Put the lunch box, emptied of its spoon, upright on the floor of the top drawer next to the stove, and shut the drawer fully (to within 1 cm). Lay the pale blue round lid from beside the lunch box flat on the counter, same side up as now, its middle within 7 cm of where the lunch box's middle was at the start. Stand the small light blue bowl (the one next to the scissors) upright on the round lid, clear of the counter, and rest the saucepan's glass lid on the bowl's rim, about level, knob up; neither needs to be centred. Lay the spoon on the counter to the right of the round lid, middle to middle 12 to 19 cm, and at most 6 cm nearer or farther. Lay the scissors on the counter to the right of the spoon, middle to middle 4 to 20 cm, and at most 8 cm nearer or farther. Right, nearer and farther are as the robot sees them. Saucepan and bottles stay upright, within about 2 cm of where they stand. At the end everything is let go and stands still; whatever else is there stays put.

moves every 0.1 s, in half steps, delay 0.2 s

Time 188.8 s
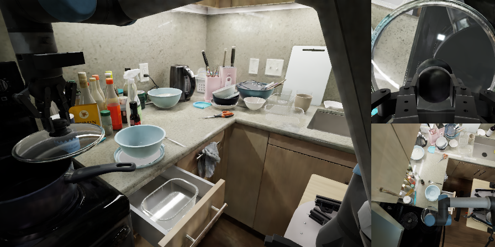C524 R425548365501600500463500407031

R514460528
R506476514
R499488501
R499488501
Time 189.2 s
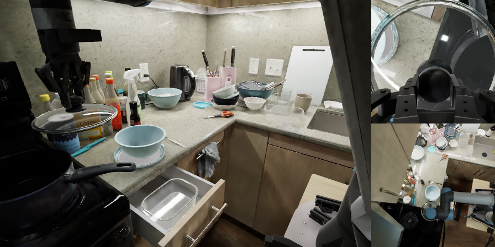C524 R431539374501600500468500405031

R500490500
R500492500
R500494500
hold
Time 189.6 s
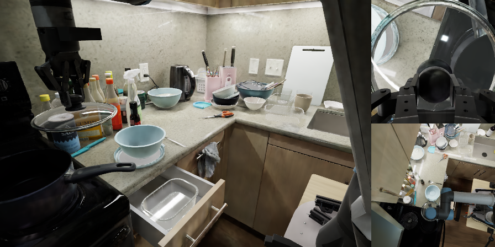C524 R430538374500600500468500405031

hold
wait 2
R504510516500498500490
R518534552500494500490
R539566605500490500490
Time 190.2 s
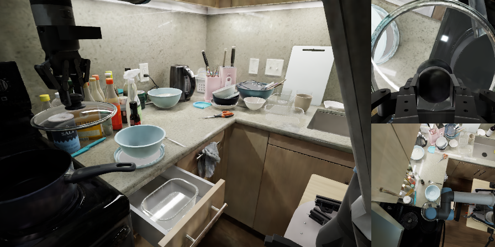C524 R430538375500600500468500405031

R563596646499486499490
R586614666499484499490
R601620664499482499490
R605612646500484500490
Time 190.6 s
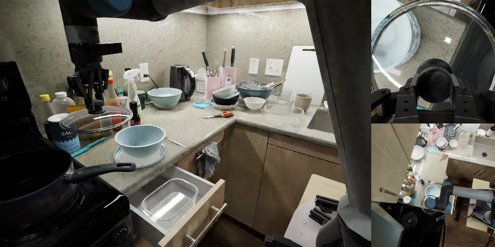C524 R438549394500600500474500403031

R594594615499486499490
R568564571499492499490
R532534530
R508516506
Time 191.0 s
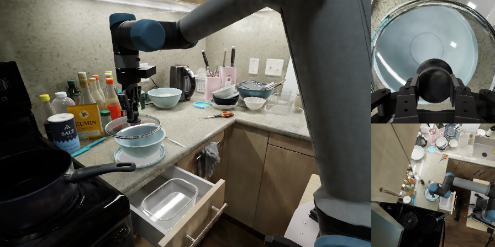C524 R456566419500600500483500401031

R500508500
R500508500
R500508500
R501508499
R501506499
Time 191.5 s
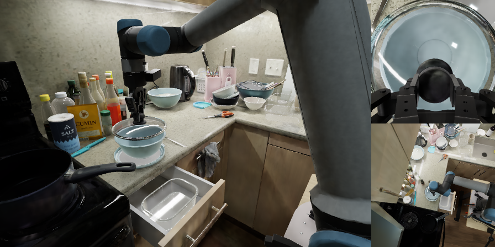C524 R458568421500600500484500401031

hold
hold
hold
R500504500
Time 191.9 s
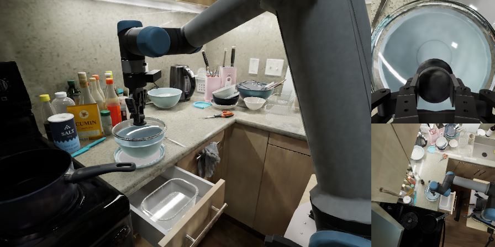C524 R458569421500600500484500401031

R500508500
R500512500
R500512500
R500516500
R500518500
R500518500
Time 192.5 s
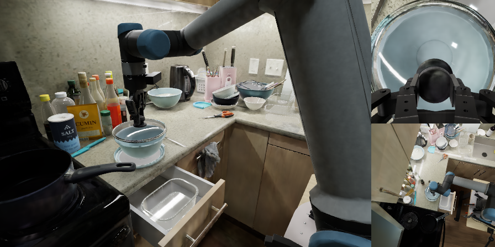C524 R458571421500600500484500401031

R500512500
R501508499
R501506499
R501504499
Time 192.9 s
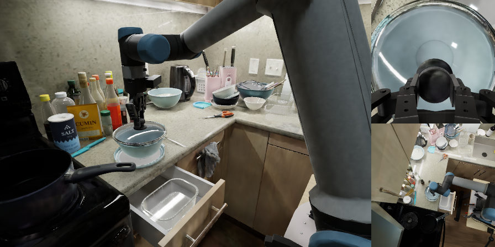C524 R458573421500600500484500401031

hold
R500502500500500500527
R500500500500500500527
R500500500500500500527
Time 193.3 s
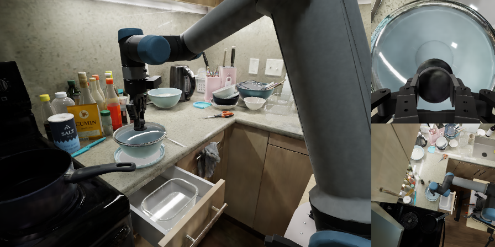C524 R458574421500600500484500401031

R500500500500500500520
R500500500500500500507
hold
hold
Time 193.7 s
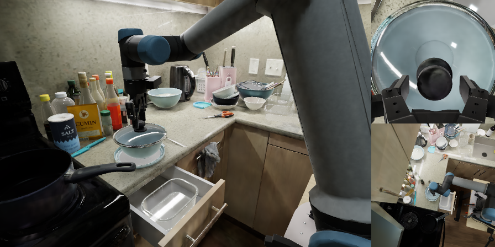C524 R458574421500600500484500401058

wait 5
R500490500
R500478500
R506456506500496500500
R510440513500494500500
R530424535501484501486
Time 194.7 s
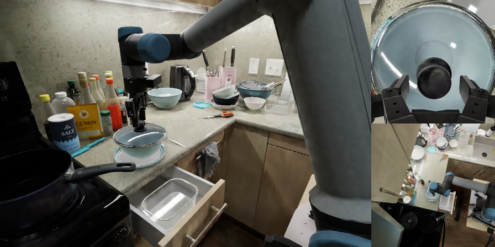C524 R458573421500600500484500401058

R544418555501476501486
R548428557501476501481
R537442545501480501494
R518468524501490501495
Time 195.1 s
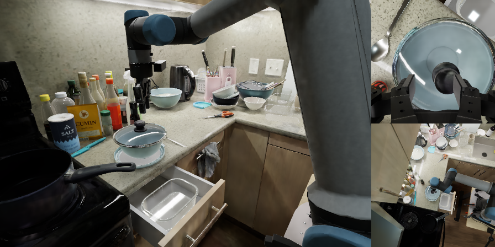C524 R464560427500600500495500400044

R507482513
R500492503
R499494501
R499494501
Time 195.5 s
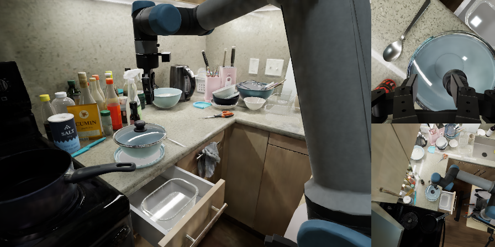C524 R468555432500600500502500400038

R499496501
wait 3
R506502514
R520512554500496500500
R543528612500490500500
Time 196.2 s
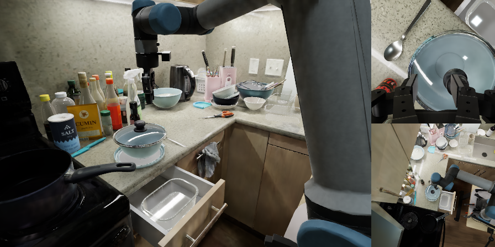C524 R468555432500600500502500400038

R573546667499486499500
R607564707499482499500
R642578728500480500500
R674592733500478500500
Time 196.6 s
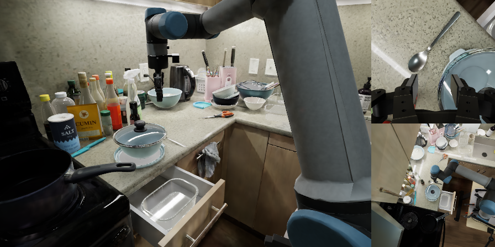C524 R477559454500600500508500400038

R697596724500478500500
R631568638499486499500
R637566621500486500500
R654572615500486500500
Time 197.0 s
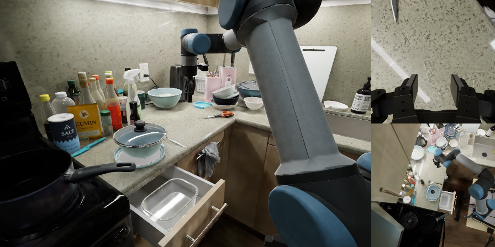C524 R507574494500600500521500402038

R696590638500482500500
R658574597499486499500
R602550557499490499500
R547526524
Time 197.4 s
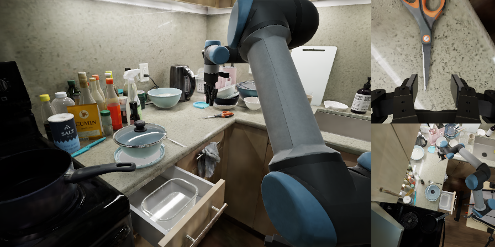C524 R535585515500600501530501405038

R511514506
R501510499
R501510499
R501510499
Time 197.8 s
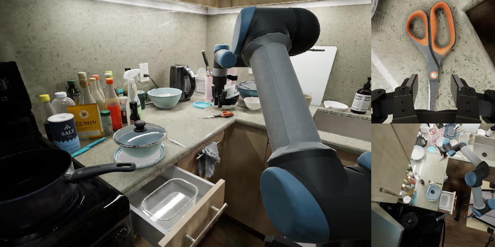C524 R544589520500600500533500406038

R500508500
R500506500
hold
hold
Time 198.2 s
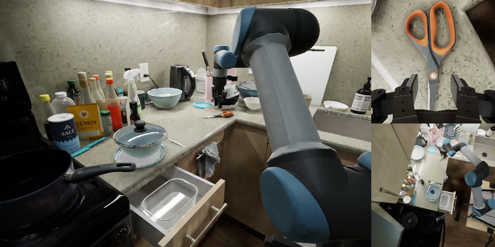C524 R544590520500600500533500406038

hold
R499510499
R497518500
R497526500
R497528500
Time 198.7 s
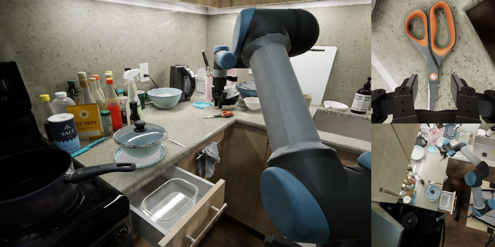C524 R545591520500600500533500406038

R496532499
R496532499
R497530497
R497528497
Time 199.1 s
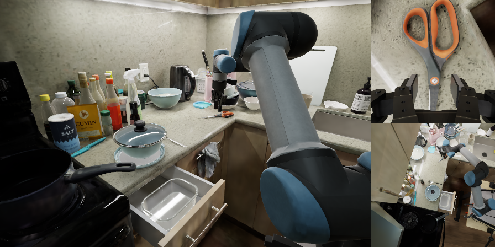C524 R544596520500600500533500406038

R497526497
R499524499
R499518499
R497516497
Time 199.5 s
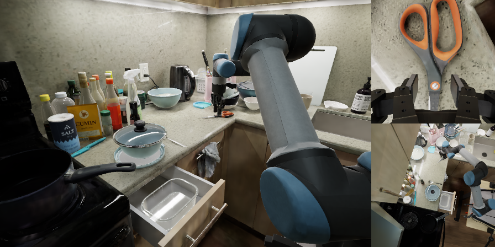C524 R544600520500600500533500406038

R497512497
R499510496
R499506499
R499504499
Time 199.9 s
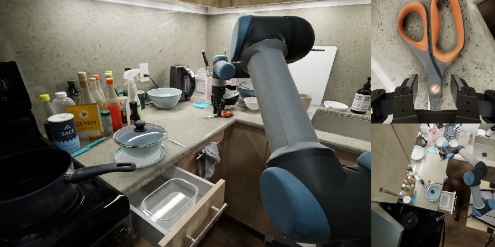C524 R544602520500600500533500406038

hold
hold
R499500499500500500462
R499500499500500500462
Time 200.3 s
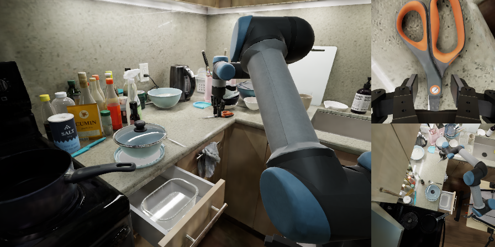C524 R544603520500600500533500406038

R499500499500500500463
R500498500500500500478
R500498500500500500478
R500498500500500500478
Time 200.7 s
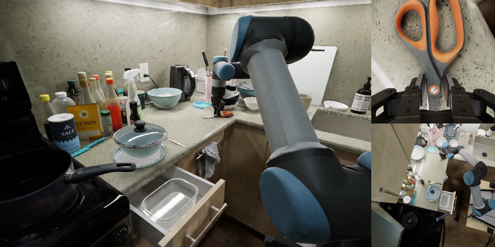C524 R544603520500600500533500406022

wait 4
R497488497
R494478494500502500490
R477454474500514500490
R462438459500524500490
R458438455500526500490
R466450463500520500490
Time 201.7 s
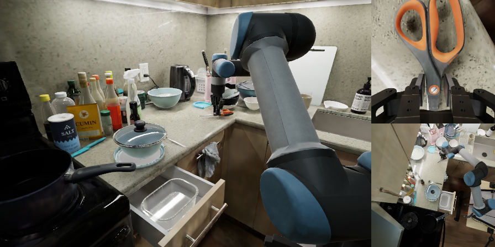C524 R542598518500600500528500404022

R482474479500512500490
R492488491
hold
hold
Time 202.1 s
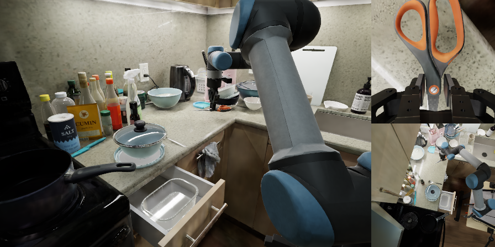C524 R536590512500600500517499401022

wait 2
R496502496
R484504487500508500490
R468508476501516501490
R451512464501526501490
R438514452500532500490
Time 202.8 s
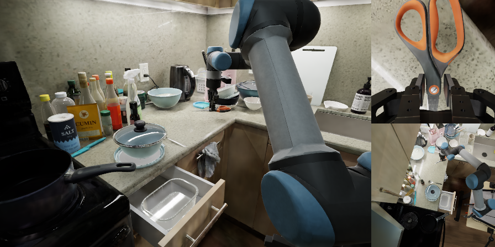C524 R535591510500600499514499401022

R430516440500538500490
R424518432500542500490
R421520423503544500490
R421520418501546499490
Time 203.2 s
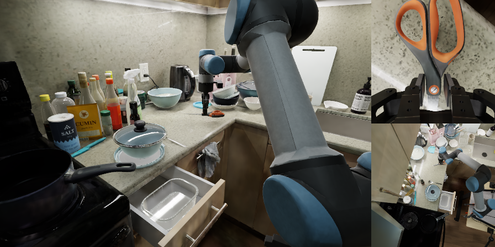C524 R523594501500600499493499400022

R425520416500546500490
R432518418500546500490
R438516421501542501490
R448514428501536501490
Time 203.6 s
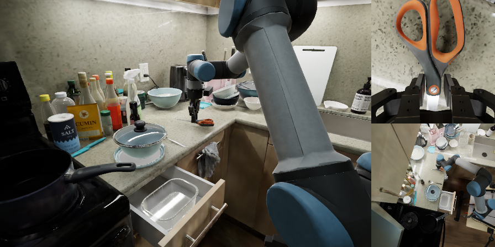C524 R509599486500600499465500406022

R459512439501530501490
R470508453500524500490
R482504470500516500490
R490500487500506500490
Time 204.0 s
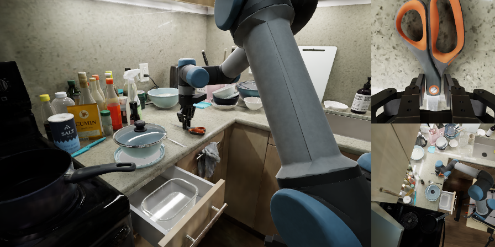C524 R500602474500600500445500416022

R497498497
hold
hold
hold
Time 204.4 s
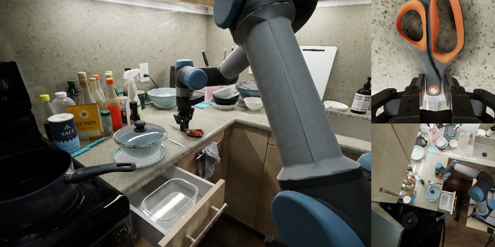C524 R499602471500600499441500419022

hold
R500500500500500500516
R500500500500500500516
R500500500500500500516
R500500500500500500510
hold
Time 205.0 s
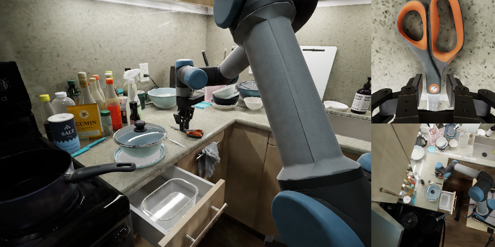C524 R499602471500600500441500419033

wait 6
R500490500
R500480500
R503460489500496500492
R503448477500490500492
R507432451503478500472
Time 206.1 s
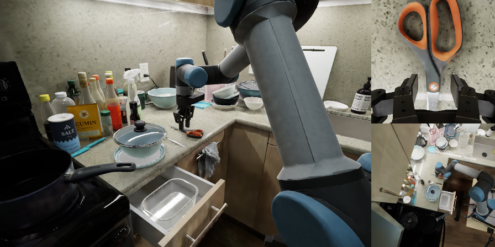C524 R499600471500600500441500419038

R510430431503470500480
R512440432501472499471
R507454448500478500486
R504476473500488500490
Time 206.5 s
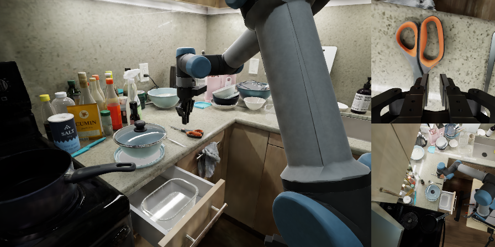C524 R500590463500600501451501413014

R501490487
hold
hold
hold
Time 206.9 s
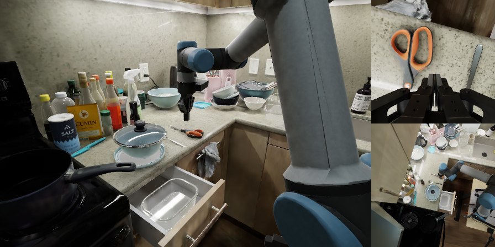C524 R501584457500600501459501409001

hold
R497504492
R492508469500490500499
R485514436500478500499
R479520402500464500499
R478526373501456501499
R482530346501448501499
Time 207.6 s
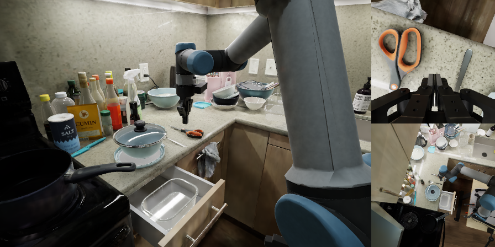C524 R499585450500600501467501405001

R489534325503442500499
R499540309503436500499
R511542298504432501499
R526544291503432503499
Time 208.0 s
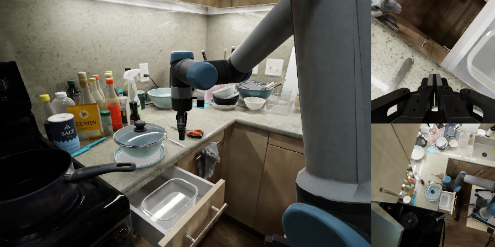C524 R497590426499600501495501400001

R539544292503432500499
R550546301503434500499
R559542312503436500499
R566540331501442501499
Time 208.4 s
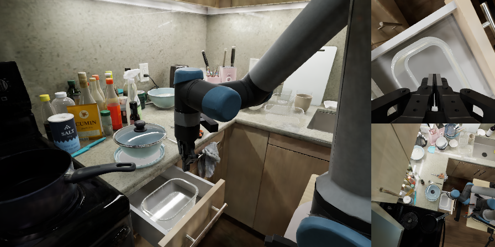C524 R501599388498600503537503407001

R564534355501450501499
R556530383501458501499
R546522413501468501499
R528514446501480501499
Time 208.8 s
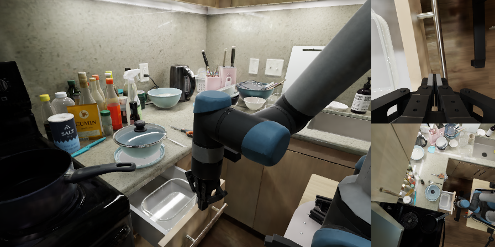C524 R513607354497600503571504430001

R513504476501492501499
R500500494
hold
hold
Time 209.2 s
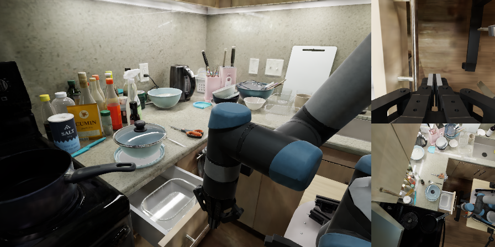C524 R518609344496600503579505439001

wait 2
R500512500
R500524500
R500534500
R500534500
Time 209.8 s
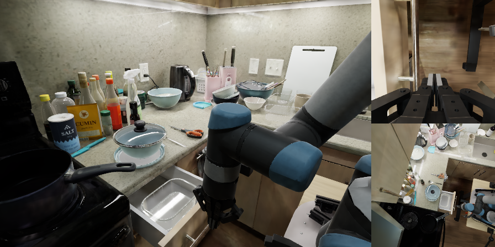C524 R518610344495600503579506439001

R501534499
R501534499
R501532499
R500534500
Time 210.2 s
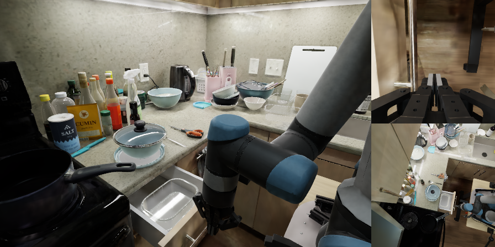C524 R518615345495600504579506439001

R500534500
R500536500
R501528499
R496526501
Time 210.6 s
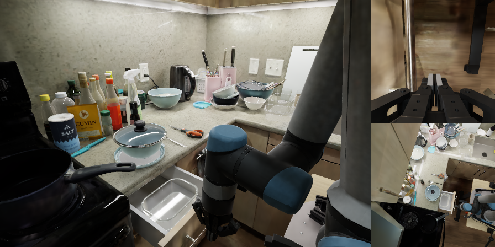C524 R518622345495600504579506439001

R491526506501500501499
R484522513504500504499
R480514517507500507499
R474506520506500509499
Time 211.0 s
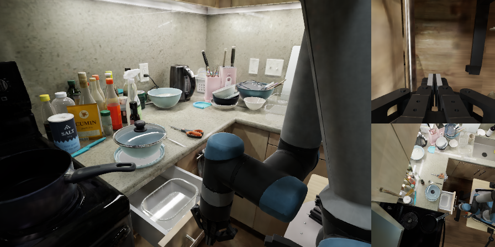C524 R517627346495600504579507439001

R472506520506500509499
R480504514503500506499
R482504515507500507499
R480504517507500510499
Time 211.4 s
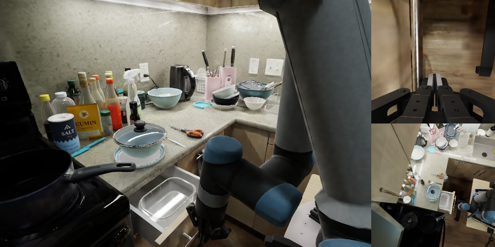C524 R512628349490599508578513439001

R472504523510500513499
R473504521508502511499
R472504523508502511499
R480504517506500509499
